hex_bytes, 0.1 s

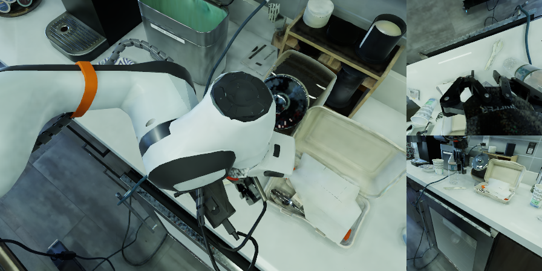R 67 619 203, 8 100 3, -55 2 84, 59. Camera 752, 0 89 45, 100 1 0

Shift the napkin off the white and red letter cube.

7917A08337FA7F47F845C
